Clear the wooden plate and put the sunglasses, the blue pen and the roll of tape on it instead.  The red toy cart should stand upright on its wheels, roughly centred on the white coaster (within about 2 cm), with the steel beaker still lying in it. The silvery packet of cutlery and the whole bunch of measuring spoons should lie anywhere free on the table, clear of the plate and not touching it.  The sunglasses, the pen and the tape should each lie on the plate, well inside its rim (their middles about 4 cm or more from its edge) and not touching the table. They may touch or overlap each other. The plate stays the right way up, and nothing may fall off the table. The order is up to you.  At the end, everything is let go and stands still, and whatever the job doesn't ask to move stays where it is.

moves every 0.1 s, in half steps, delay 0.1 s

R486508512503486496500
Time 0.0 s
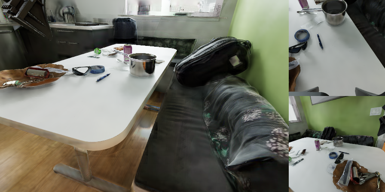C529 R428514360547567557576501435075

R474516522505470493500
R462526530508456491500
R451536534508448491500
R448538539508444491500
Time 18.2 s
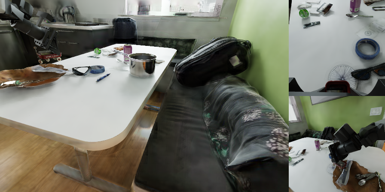C529 R384545442541558570582510444047

R546496561505490495490
R544498561503490496490
R538500556503490496490
R545514555502492498490
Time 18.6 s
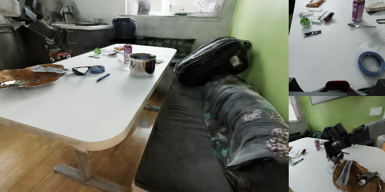C529 R391544454541553574583511446047

R547528553500494500490
R536526537498494500490
R521548516493494503490
R509564496487494506490
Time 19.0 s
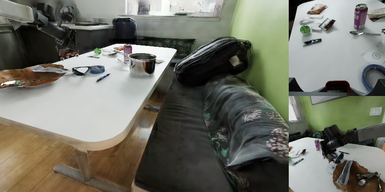C529 R397546463541550576583513446047

R499566494486494508490
R498570491486494508490
R499552492489496506490
R498536489493498507490
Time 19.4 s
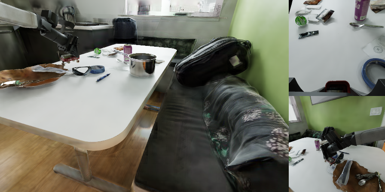C529 R397554462539555573584511447047

R496526487495498507490
R491526480495498507490
R490528476495496505490
R490512478
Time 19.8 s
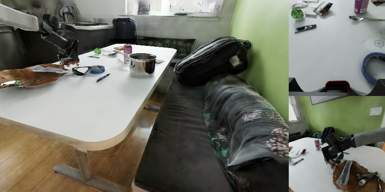C529 R396561460539560570584510446047

R494482491506496503490
R496488491
R496494491501498504490
R496498489
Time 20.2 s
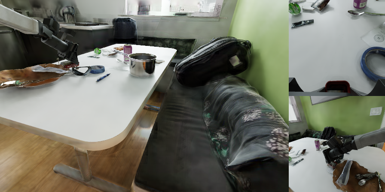C529 R396563459539560570584510446047

R496498489
R496498489
R496498489497496504490
R496498489497496504490
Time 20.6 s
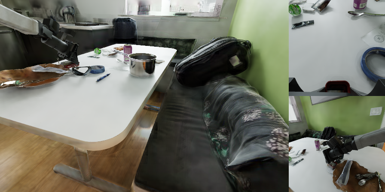C529 R396563459539559571584510446047

R496498489497496504490
R496498489497496504490
R496498489
R496498489
R497498493
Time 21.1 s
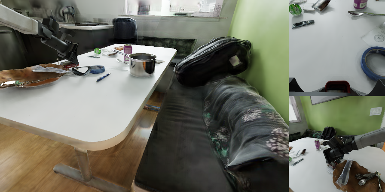C529 R396563458538559571584511446047

R497500493
R497500495
R497500495
hold
